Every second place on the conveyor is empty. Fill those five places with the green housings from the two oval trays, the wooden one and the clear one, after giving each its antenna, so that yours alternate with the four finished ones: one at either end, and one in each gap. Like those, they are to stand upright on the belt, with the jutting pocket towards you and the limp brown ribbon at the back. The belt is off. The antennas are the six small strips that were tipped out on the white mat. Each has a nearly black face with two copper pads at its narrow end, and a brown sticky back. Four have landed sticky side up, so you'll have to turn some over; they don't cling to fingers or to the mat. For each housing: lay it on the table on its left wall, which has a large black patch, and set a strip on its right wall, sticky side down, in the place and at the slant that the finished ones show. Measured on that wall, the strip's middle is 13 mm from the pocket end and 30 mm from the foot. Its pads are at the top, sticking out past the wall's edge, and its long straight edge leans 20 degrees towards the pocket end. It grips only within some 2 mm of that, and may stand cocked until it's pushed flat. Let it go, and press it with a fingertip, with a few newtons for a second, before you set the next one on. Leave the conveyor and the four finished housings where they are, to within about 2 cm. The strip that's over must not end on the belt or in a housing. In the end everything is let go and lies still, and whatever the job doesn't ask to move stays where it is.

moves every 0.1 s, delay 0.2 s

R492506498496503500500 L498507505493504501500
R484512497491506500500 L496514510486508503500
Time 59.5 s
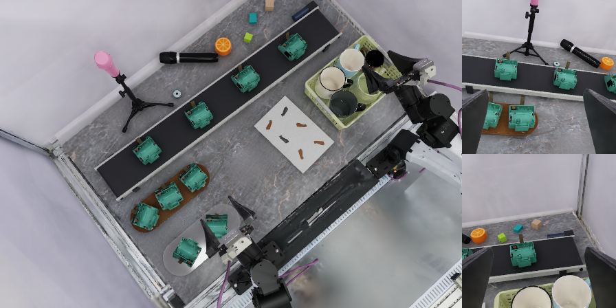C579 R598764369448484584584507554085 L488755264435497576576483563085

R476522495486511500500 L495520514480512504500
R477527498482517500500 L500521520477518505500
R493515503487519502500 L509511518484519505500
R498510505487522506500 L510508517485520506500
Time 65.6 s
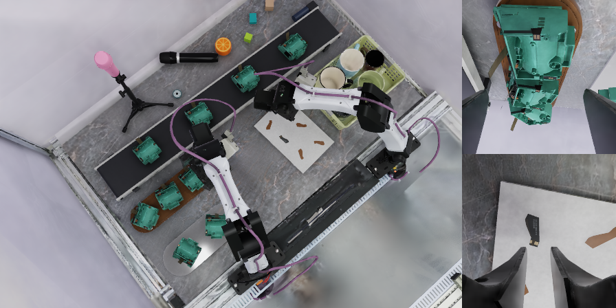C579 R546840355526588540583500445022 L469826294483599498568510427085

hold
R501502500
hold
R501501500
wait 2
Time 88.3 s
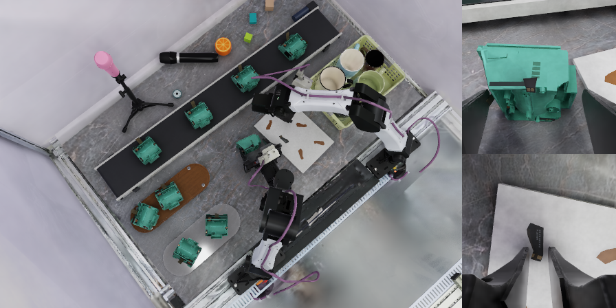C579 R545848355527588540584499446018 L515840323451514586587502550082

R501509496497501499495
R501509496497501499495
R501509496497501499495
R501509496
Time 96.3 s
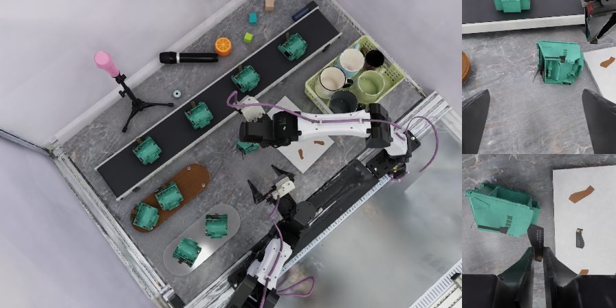C579 R521822327475589537574493566009 L520814295445511583583503555082

R488502490498494505500
R488499490498495505500
R489497490498496505500
R490495490498496505500
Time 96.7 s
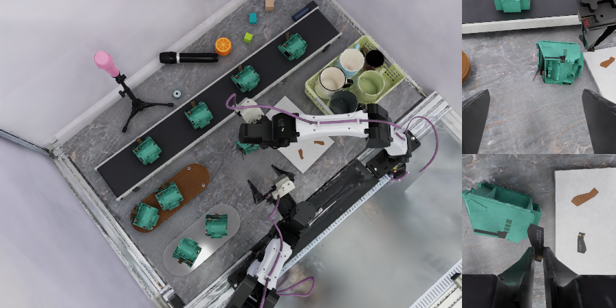C579 R521826327475589537573493568009 L520814295445511583583503555082

R490495490498496505500
R491495490498496505500
R491494490497496505500
R492493491498497504500
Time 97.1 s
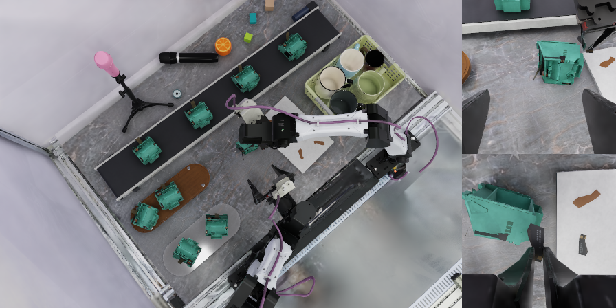C579 R520826327474589537573493568009 L520814295445511583583503555082

R494493494498498503500
R496493497499499503500
R497493500
R498493501
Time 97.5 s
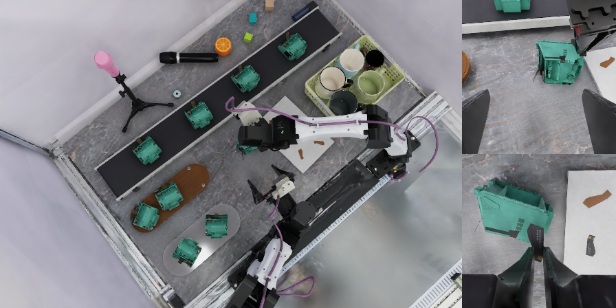C579 R519827325471590534571496570009 L520814295445511583583503555082

R499494501
R500497501
hold
hold
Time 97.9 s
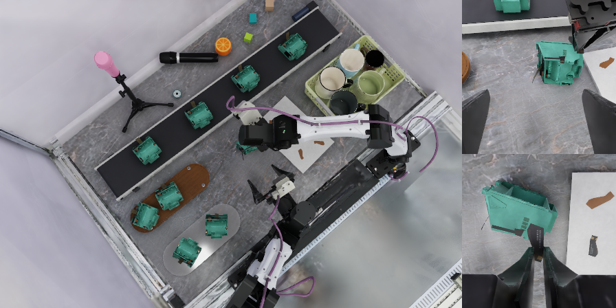C579 R518825324469589533571498571009 L520814295445511583583502555082

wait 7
R500504500
R500507499
R500506499
R500509498500499499500
R501512497
R501512497
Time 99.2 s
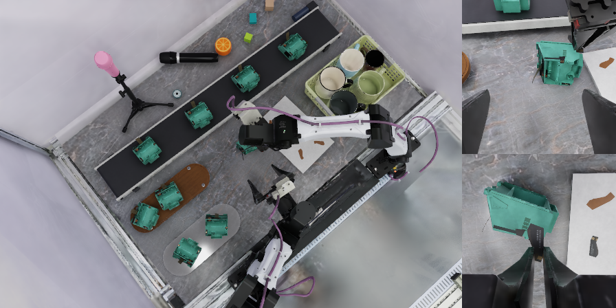C579 R518825324468589533571499571009 L520814295445511583583502555082

R502512497
R501509497
R501508497
R502508497
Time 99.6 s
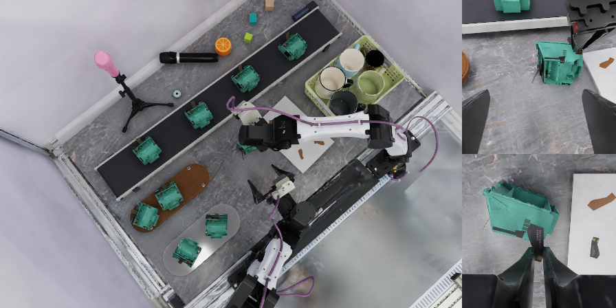C579 R518826324468589533571499571009 L520814295445511583583502555082

R502508498
R502507498
R501505498
R500503499
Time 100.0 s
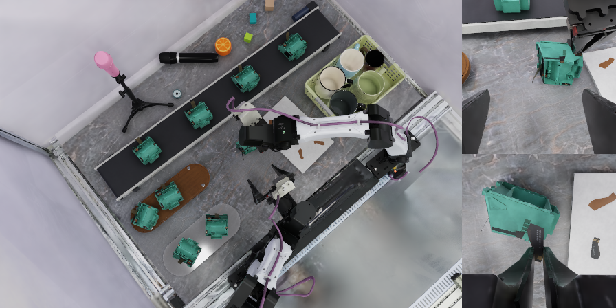C579 R518827324469589533570498571009 L520814295445511583583502555082

R500503499
R500503500
R500502500
hold
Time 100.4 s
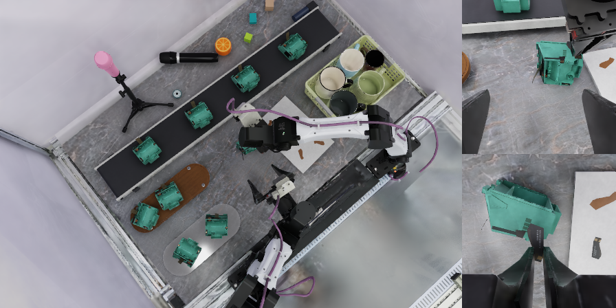C579 R518827324469589533570498571009 L520814295445511583583502555082

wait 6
R501504500
R501506500
R501508500
R502511500
R501510500
R500509500
R499506500
R499507500
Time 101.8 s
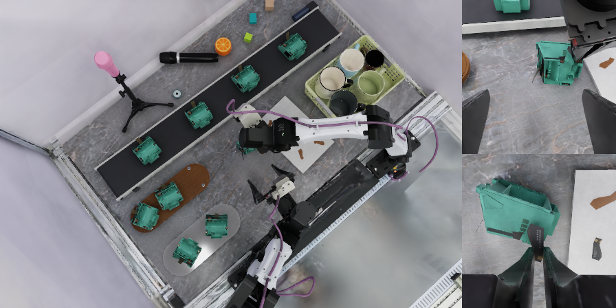C579 R519829324469589533570497571009 L520814295445511583583502555082

R500508500
R500508500
R501508500
R502507500
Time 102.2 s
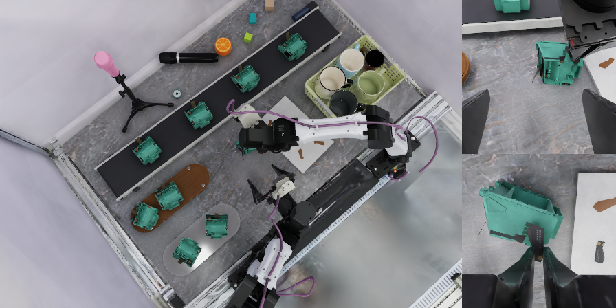C579 R518830323468589533570499571009 L520814295445511583583502555082

R502507500
R502507500
R502507500
R502507500
R502506500
R502506500
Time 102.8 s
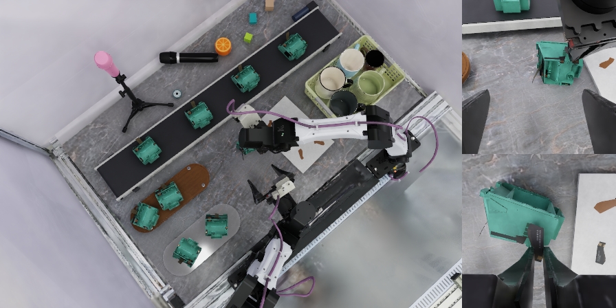C579 R518830323468589533570499571009 L520814295445511583583502555082

R502506500
R502506500
R502505500
R502505500
R502505500
R502505500
R502505500
R502505500
R503508500500499498500
R504510500499499496500
R505512499499499495500
R506513499499500495500
R506512499499500495500
R506512499499500495500
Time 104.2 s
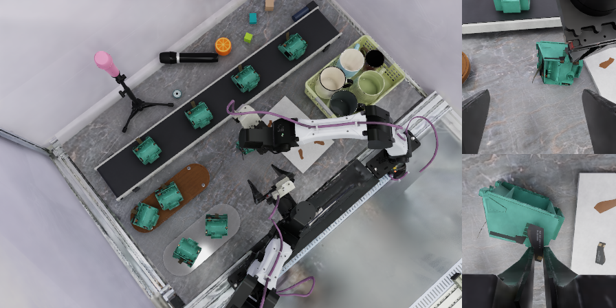C579 R518831323468589533570498572009 L520814295445511583583502555082

R506512499499500495500
R506512499499500495500
R506512499499500495500
R505511499499500495500
R505508500499500496500
R505508500499500496500
R505508500499500496500
R505508500499500496500
R504505500499500497500
R503503500499500498500
R501501500500500500500
R500499501
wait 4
R501499501500500500516
R501499501500500501516
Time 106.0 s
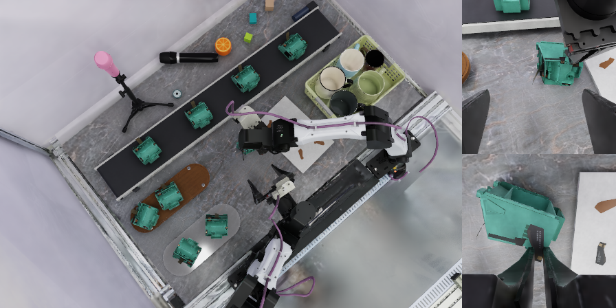C579 R518832323469589533570498572009 L520814295445511583583502555082

R501499501500500501513
R499498501
R498498501
R498498501
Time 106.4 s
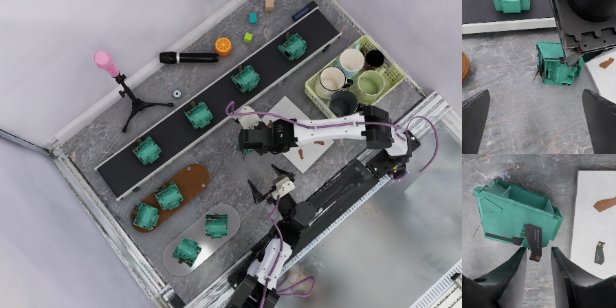C579 R519832323470589533570497572023 L520814295445511583583502555082

R498491500500500503500
R497484500500500505500
R497477500500500507500
R497470501500500508500
R497466500500500509500
R497461501499500510500
R498463506500500507500
R498465510500500506500
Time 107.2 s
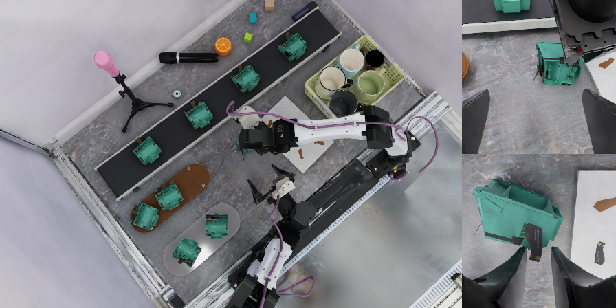C579 R519832323469589533569497572023 L520814295445511583583502555082

R497466512500501505500
R496468512500501505500
R495470512500501505500
R495475512501501504500
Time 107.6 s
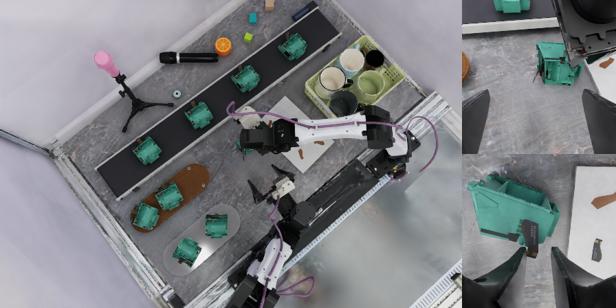C579 R520832323471590532569497572023 L520814295445511583583502555082

R495479511501500504500
R495481511501500503500
R494481510501500504500
R494481509501501504500
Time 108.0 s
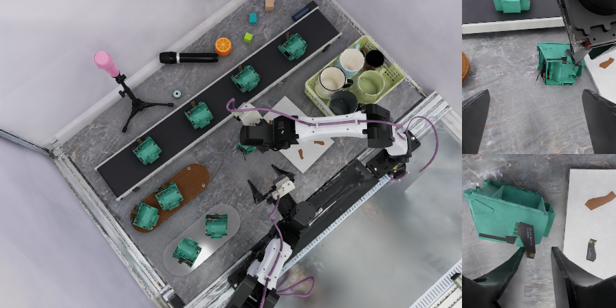C579 R520831325471590532569496572023 L520814295445511583583502555082

R494481508501501504500
R494481508501501504500
R494481508501501504500
R494481508501501504500
R494482507501501504500
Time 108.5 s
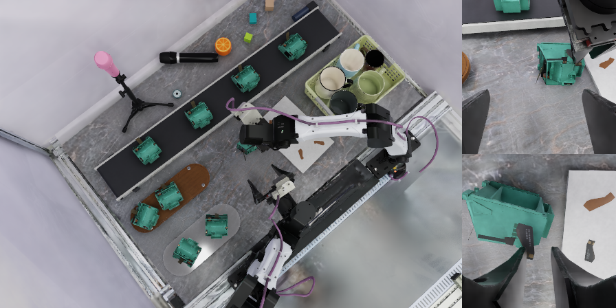C579 R520831325472590532569496573023 L520814295445511583583502555082

R496487504501501503500
R499491501
R500495500
R500496501
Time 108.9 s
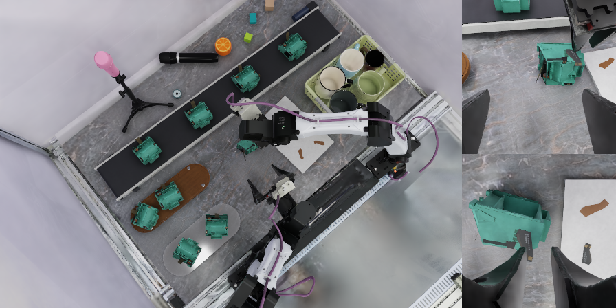C579 R519828328470590532570498572023 L520814295445511583583502555082

R499495501
R499495501
R499495501
R499496501
R499496501
R499496501
R499496501
R499496500
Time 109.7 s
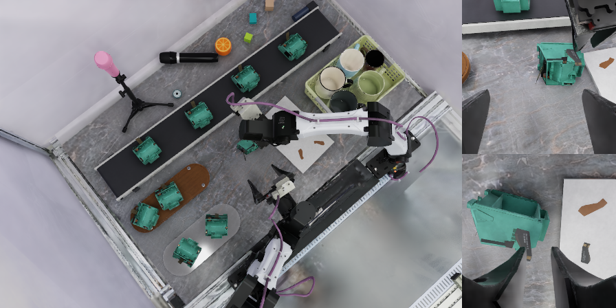C579 R519828328470590533570497572023 L520814295445511583583502555082

R499496500
R500497500
R500497500
R500498499
R500498500
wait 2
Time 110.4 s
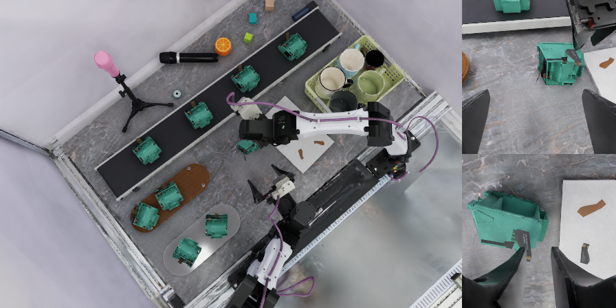C579 R519827328470589533570497572023 L520814295445511583583502555082

hold
hold
R500502500
R500502500
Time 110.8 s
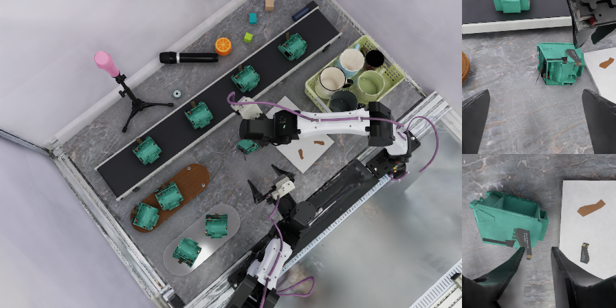C579 R519826328469589533570498572023 L520814295445511583583502555082

hold
R500506502
R500510503
R500514503
R501518502
R501517501
R501515501
R501513500499499499500
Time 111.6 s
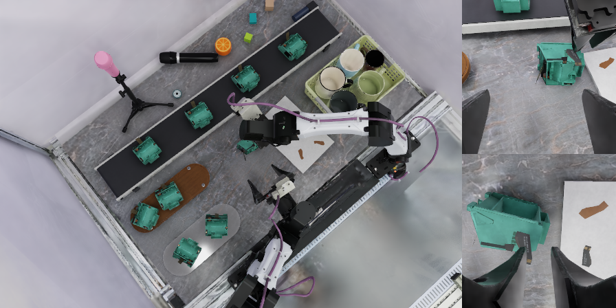C579 R519829328469589533570498572023 L520814295445511583583502555082

R502513500
R503512500499499497500
R504514500498499496500
R505515499498499495500
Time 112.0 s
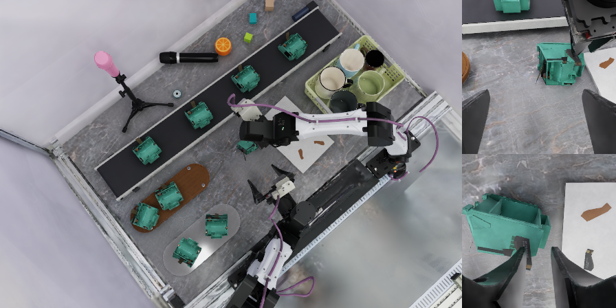C579 R519831328469589533570498571023 L520814295445511583583502555082

R506517499498499494500
R506517499498499494500
R506517499498499494500
R506517499498499494500
R506517499498499494500
R506516499498499494500
R506516499498499495500
R506515499499499495500
R506515499499499495500
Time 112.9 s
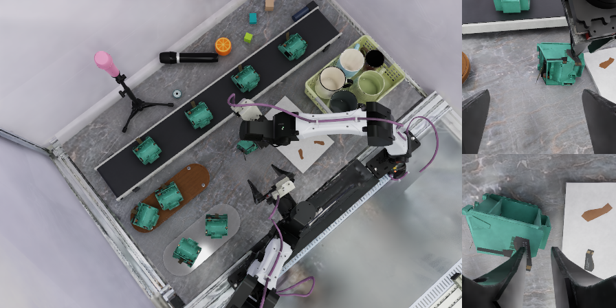C579 R519831328469589533570498572023 L520814295445511583583502555082

R505514499499499495500
R505514499500499495500
R506514499500499495500
R506514499500500496500
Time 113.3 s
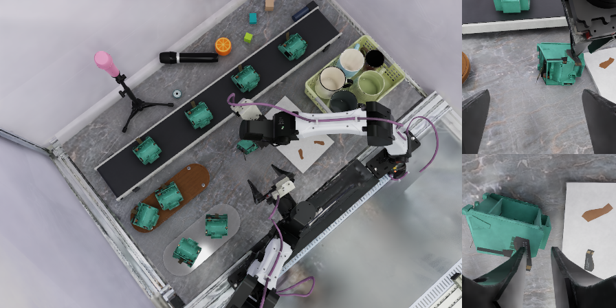C579 R519831328469590532569499572023 L520814295445511583583502555082

R506514499500500496500
R506514499500500496500
R505514499500500496500
R506514499500500496500
R506514499500500496500
R506514499500500496500
R506514499500500496500
R506514499500500496500
R506514499500500496500
R506514499500500496500
R506514499500500496500
R506514499500500496500
R506514499500500496500
R504510499500500497500
R503506500500500498500
R502502500501500500500
R500499501501500501500
R500494501
R501489501
R501484501
R501480501
R499470500 L504507504500499500500
R497461500501500503500 L508513508500497500500
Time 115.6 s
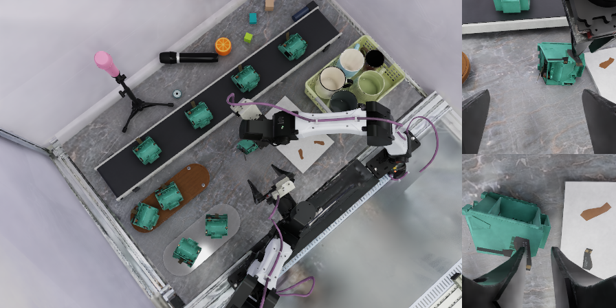C579 R520831328471590532569497572023 L520814295445511583583502555082

R507457501500505504500 L513523514501496501500
R520458503499510504500 L516525519504494499500
R535474504498514503500 L515522523507493497500
R542481506498517505500 L513518526510493495500
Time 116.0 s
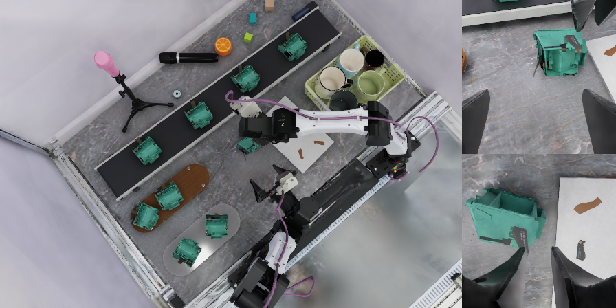C579 R520826329473591532569496572024 L523822297444513582583511555082

R545486506499517507500 L510515527511493494500
R526482505500514510500 L506507519511494494500
R517486505501514512500 L498504519510494495500
R514492506501515513500 L490503521509494495500
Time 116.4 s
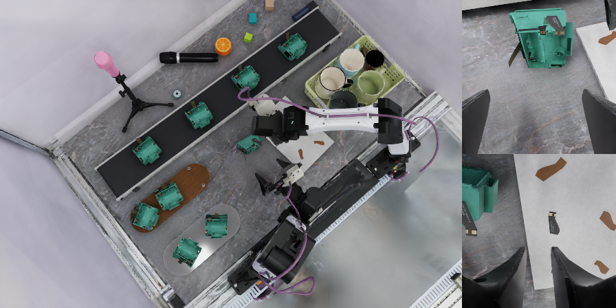C579 R536829330485594532577491563024 L527832304441513580581512558082

R523501507501516512500 L485509524507494497500
R515494507501513512500 L487507519504496499500
R511493507502514514500 L491504516504499499500
R509495507502514514500 L493500515504501498500
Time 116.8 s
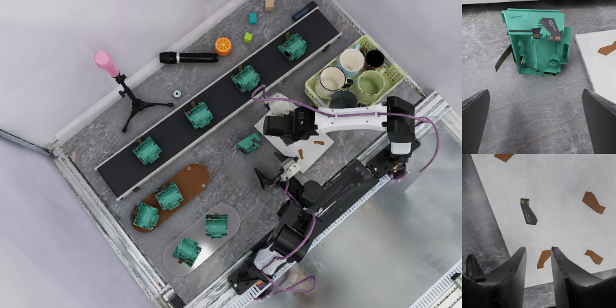C579 R547834331491594532583490555024 L525837309436510576577507564082

R516501507502515512500 L492501516503501498500
R513498507502513511500 L492503514
R506495508502512512500 L496501510
R502493507503511513500 L499499506
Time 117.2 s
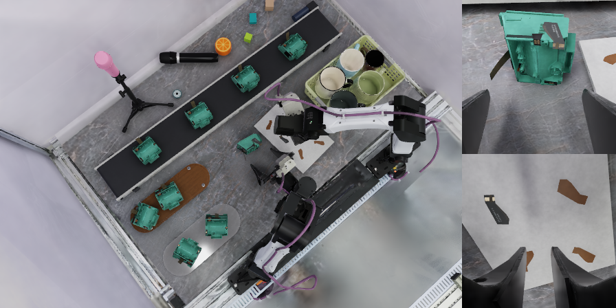C579 R555839332494595532588490546024 L522838313435509575576505565082

R501493506503510512500 L500498504
R500492505503509512500 L500498503
R497490505503508511500 L499499503
R496489505503507511500 L499499503
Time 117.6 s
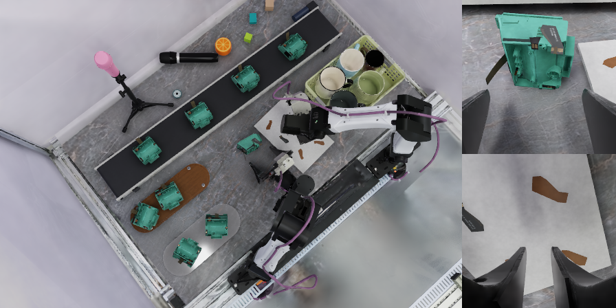C579 R560843333496595532592491539024 L522839314435509576576504565082

R496489505503507511500 L499499503
R497489505503506510500 L499499502
R497489505503506510500
R495488504503506510500
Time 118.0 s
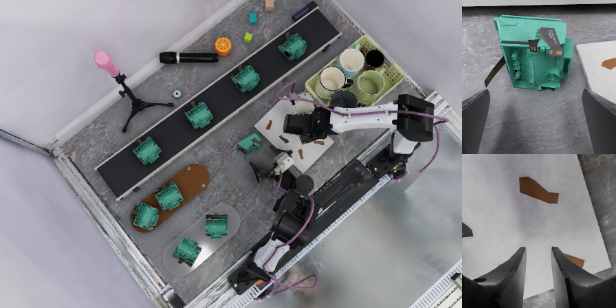C579 R563845333496595532593492535024 L522838315436509576577504564082

R493487504503505510500
R491485503503504510500
R490484504503503510500
R491484503503503510500
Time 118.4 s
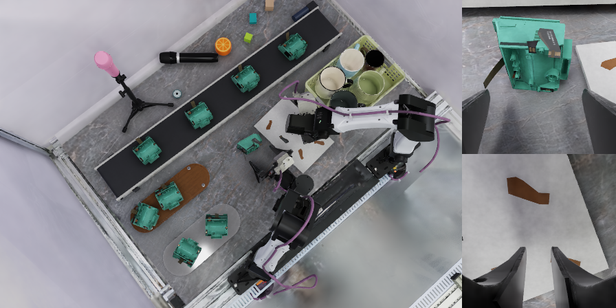C579 R564846334497595532594492532024 L522838315436509577577504564082

R491484503503503510500
R492485503503503508500
R493489503503502506500
R497496503502501502500
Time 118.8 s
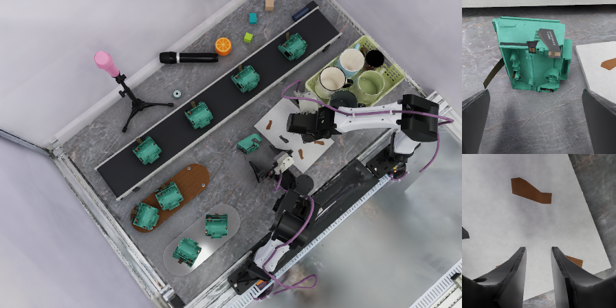C579 R563844334493594533595496531024 L522838315436509577577504564082

R499500503
R500501502
hold
hold
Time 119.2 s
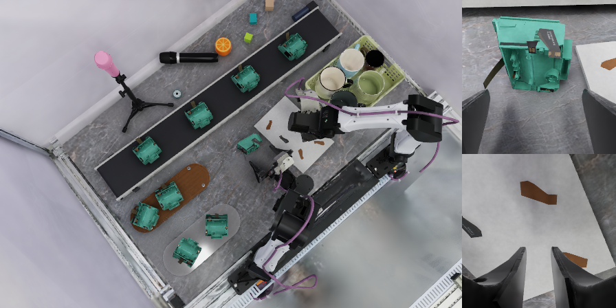C579 R562842335490593534596500529024 L522838315436509577577504564082

hold
L500502504501501499500
L500505508
L497506513502501498500
L495506515502501498500
